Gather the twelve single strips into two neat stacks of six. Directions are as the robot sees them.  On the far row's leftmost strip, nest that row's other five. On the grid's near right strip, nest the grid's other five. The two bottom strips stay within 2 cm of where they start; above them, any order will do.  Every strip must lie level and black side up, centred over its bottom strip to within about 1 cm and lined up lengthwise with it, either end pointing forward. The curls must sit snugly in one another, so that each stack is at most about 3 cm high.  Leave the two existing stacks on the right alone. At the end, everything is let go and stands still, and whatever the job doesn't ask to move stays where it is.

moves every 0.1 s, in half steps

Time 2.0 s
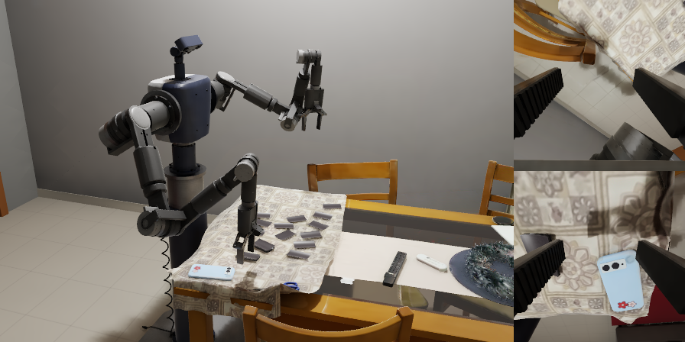C520 R489702587495600501460499408075e431667585 L562644775495600501411496454075e546626813

R506506515e505504509
R519518557503504503500e521510535 L500496494
R536534615505508507500e541518570 L500496494
R549542672505508507500e557522602 L499498496
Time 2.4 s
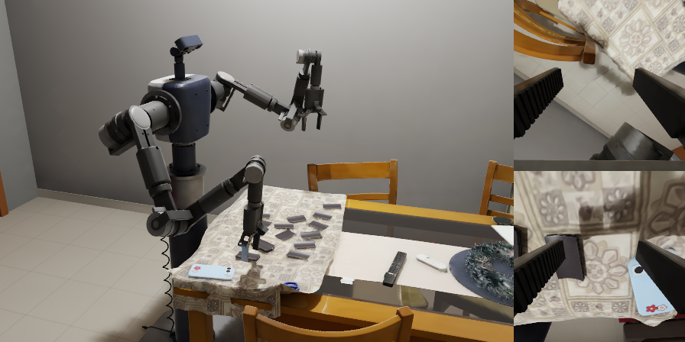C520 R493708603492600503455499411075e435670595 L562644776495600501411496454075e546626813

R554538715504504505500e563518630 L499498496
R550526744503502503500e566508648 L500498496
R543506757500502500500e561496659
R532486753496502495500e555482659
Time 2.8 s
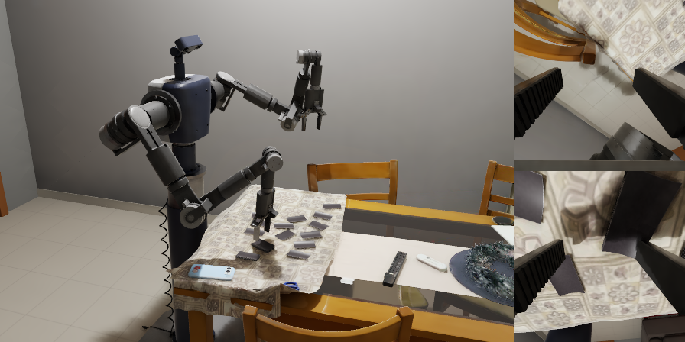C520 R503713652492600503450499413075e447671624 L562644775495600501411496454075e546626813

R523470733497500491500e542474647
R512462698496498489500e530470626
R505462650496498489500e519472597
R501472589497498493500e511480558
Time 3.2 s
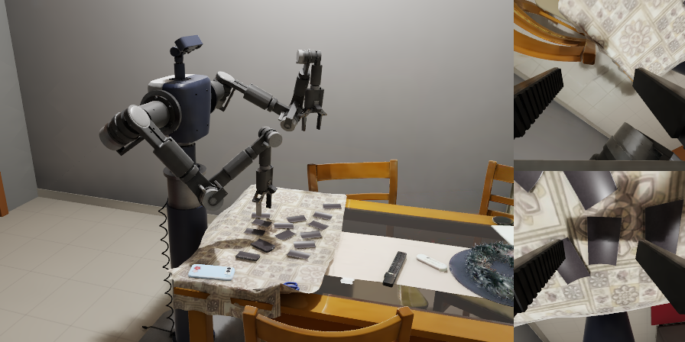C520 R506707688499600501450500414075e453666647 L562644775495600501411496454075e546626813

R500488534e504490522
R500496504
R499498496
R500498496
R500500496
R500500494
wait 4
R497510497500502500490
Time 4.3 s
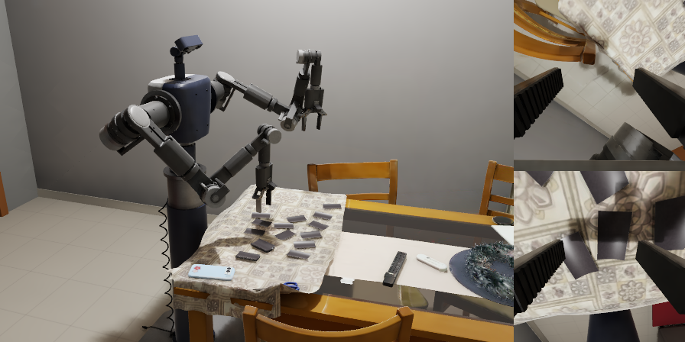C520 R506706690500600501450500414075e453665649 L562644775495600501411496454075e546626813

R493522492500502500490
R492526490500502500493
R491528488e493510464
R493518492e501502463
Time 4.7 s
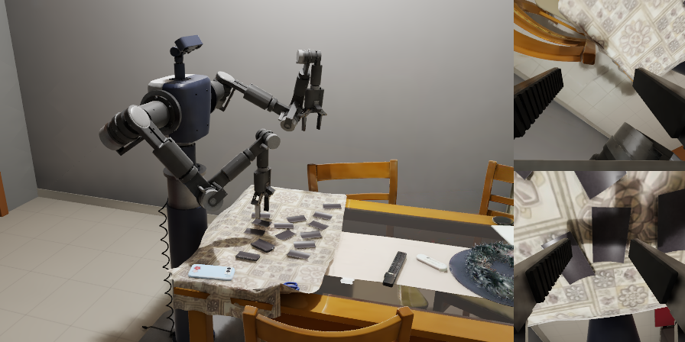C520 R504711689500600501448501415063e451668646 L562644775495600501411496454075e546626813

R496518484497502499500
R496524489
R494526489
R489528489500502500500e491510471
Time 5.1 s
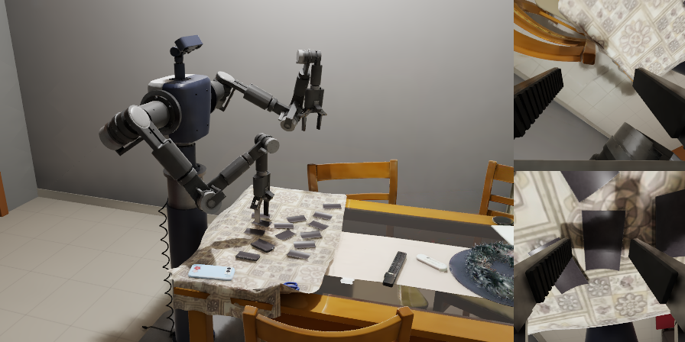C520 R503715687500600500447501415063e450670642 L562644775495600501411496454075e546626813

R493518492e500502470
R499518492
R501520497
R497516499
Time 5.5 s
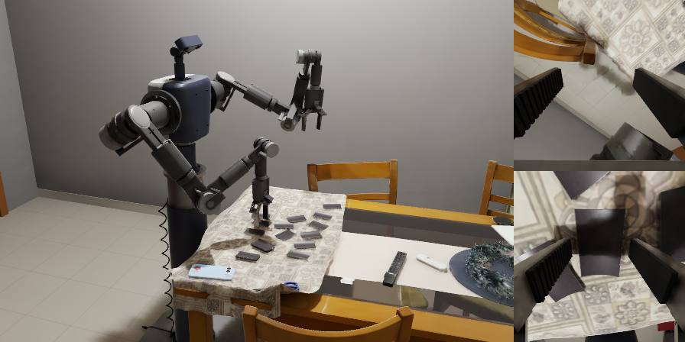C520 R503719686501600500447501415063e449670638 L562644775495600501411496454075e546626813

R497508499500500500493
R499506498500500500493e506494483
R500502500500500500487e510490481
R502496495500500500492
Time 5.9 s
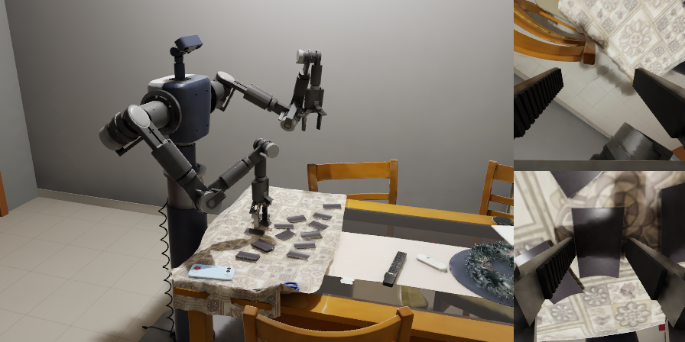C520 R503719686501600500446501416056e450670636 L562644775495600501411496454075e546626813

R501496497500500500488
R500496496500500500494
R499484498500500500495
R500474500e517484489
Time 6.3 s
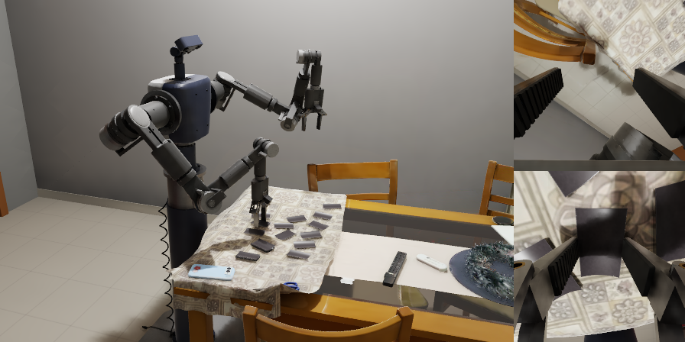C520 R502717686500600500446500416047e450669635 L562644775495600501411496454075e546626813

R498460490e522478479
R497448474
R499468481499500498506
R502490495
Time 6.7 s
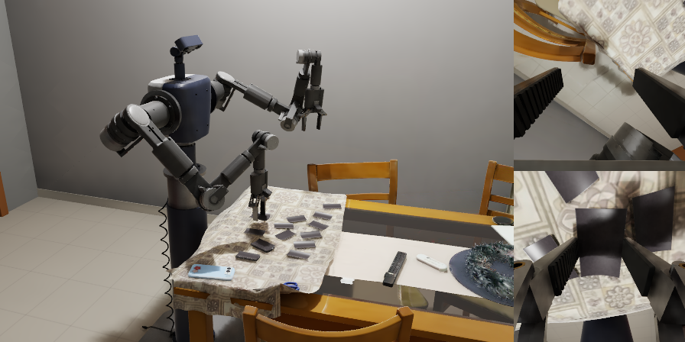C520 R501710683501600500446500416047e453666632 L562644775495600501411496454075e546626813

hold
hold
R490504480501492502500e492506479
R465508434501474502500e471520438
R443512398500462500500e452530407
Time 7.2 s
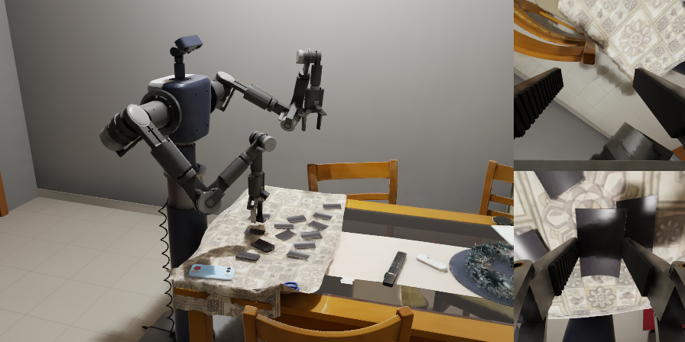C520 R498710678500600501455501411047e452667627 L562644775495600501411496454075e546626813

R447512409498472501500e455524419
R474508452498490501500e476510460
R496504489
hold
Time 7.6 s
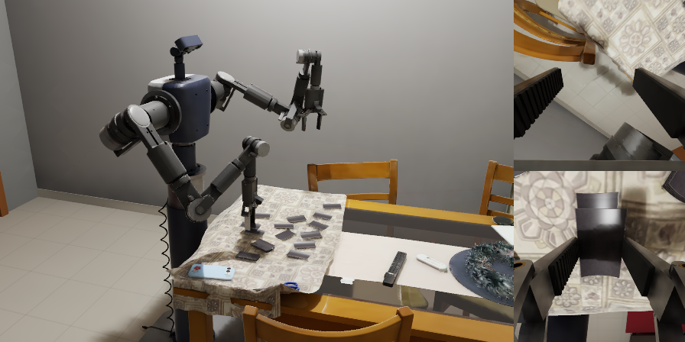C520 R492712666500600500466500406047e446670617 L562644775495600501411496454075e546626813

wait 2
R507506497
R516512496
R518514496
R515512494
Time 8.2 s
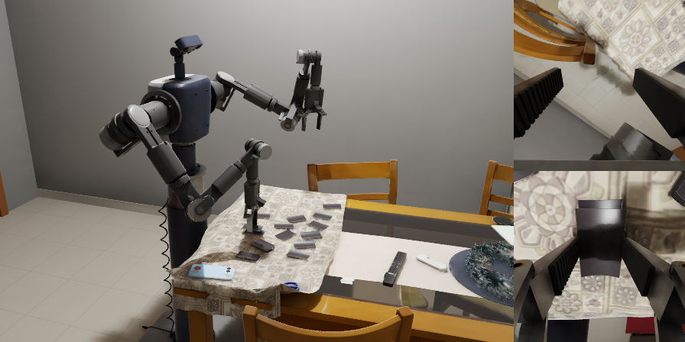C520 R494714666500600501467501406047e446670617 L562644775495600501411496454075e546626813

R513510495499498498500e507488485
R507512497e504490482
R502514495
R499510498498500501514
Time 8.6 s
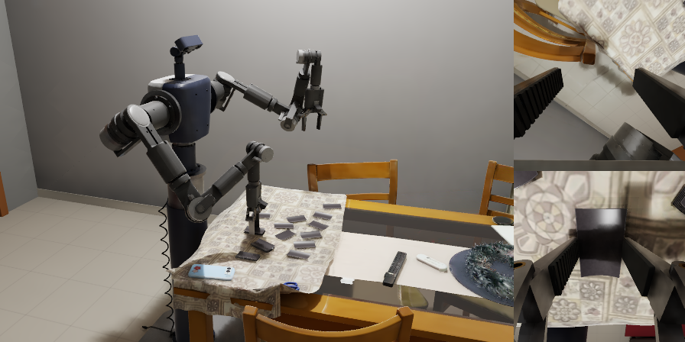C520 R496716665501600500468500405048e446669614 L562644775495600501411496454075e546626813

R500504500501500502506
R500496500500500500516
R500492500500500500511
R500472500500500500509e517480489
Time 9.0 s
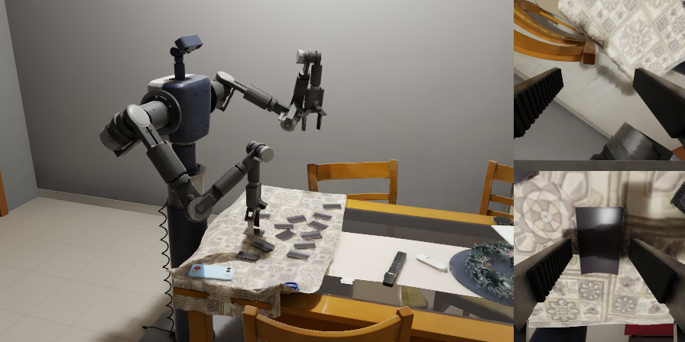C520 R495715666500600500467500405063e447669614 L562644775495600501411496454075e546626813

R502454499e526472490
R506468498
R504490499
hold
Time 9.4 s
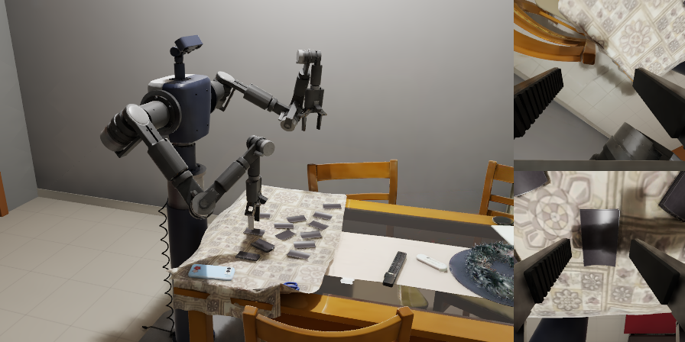C520 R496711665500600500468500405064e450666613 L562644775495600501411496454075e546626813

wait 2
R503500501e500500500
R509500501500492500500e504496500
R517502500500484500500e507492502
R525502499500478500500e511488500
R532502499501474502500e515484501
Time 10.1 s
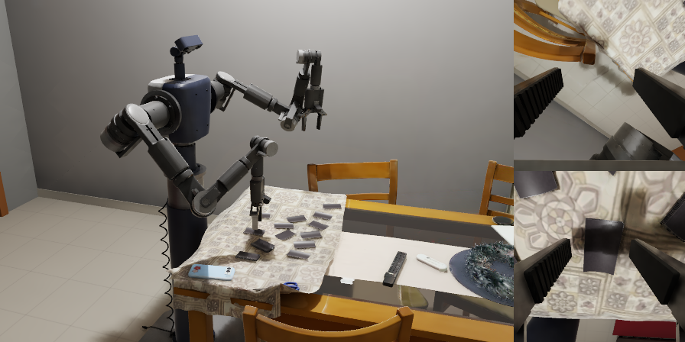C520 R500711665500600500480500402064e452664613 L562644775495600501411496454075e546626813

R538502499501470502500e518482502
R542500497500464500500e520480503
R544500497500460500500e520478503
R547502495500460500500e522474502
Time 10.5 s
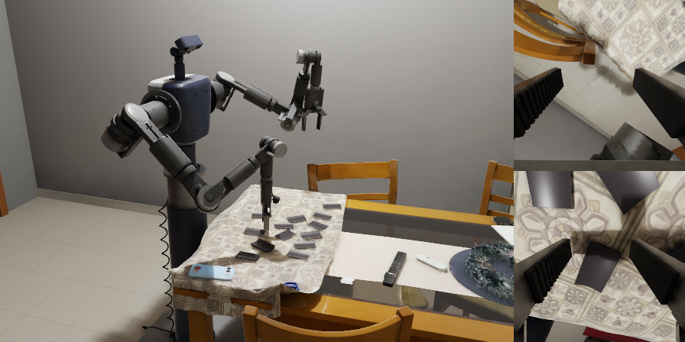C520 R508711665499600501509501400064e456660614 L562644775495600501411496454075e546626813

R549502494500460500500e522474502
R548500491500460500500e522474502
R546498491500460500500e520474503
R544500492499462498500e520474503
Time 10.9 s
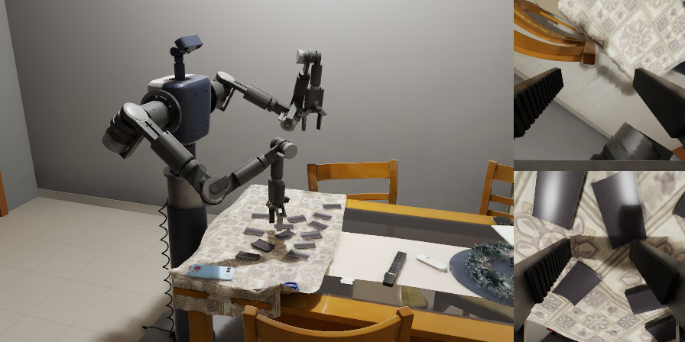C520 R517712663499600501536501407064e460655615 L562644775495600501411496454075e546626813

R541500491499464498500e518476502
R536500489500468500500e516478503
R531498491500474500500e514480503
R525498493500478500500e512482504
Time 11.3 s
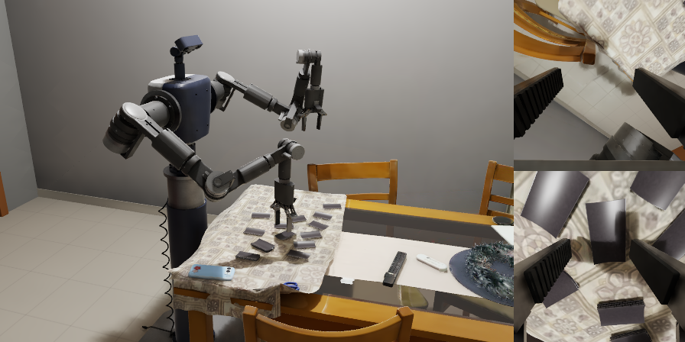C520 R524712661500600501558501419064e463651615 L562644775495600501411496454075e546626813

R519498495499484498500e510486503
R512498498499492498500e505492502
R506500498e503496503
hold
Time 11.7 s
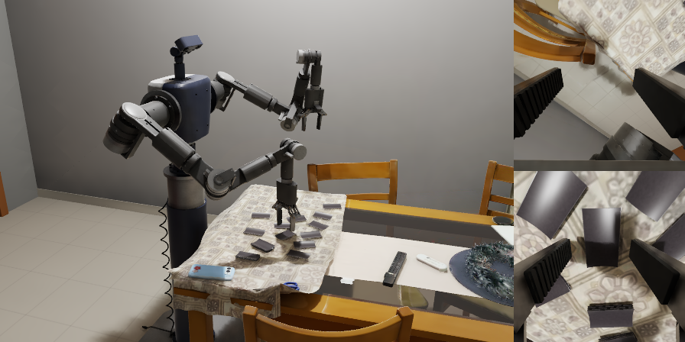C520 R527712661500600500565500424064e464649615 L562644775495600501411496454075e546626813

hold
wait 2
R499512498501498502500
R499524498499496503500
R499528498
